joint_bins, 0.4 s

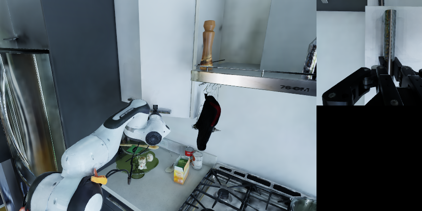R joints 25 10 -6 -84 102 157 -12, 758 300 533, 74 67 -1, 1 0 100, 17. Camera 10 -413 912, 70 64 -32, 68 -73 0

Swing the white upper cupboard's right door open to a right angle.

115 103 119 97 116 92 132 0
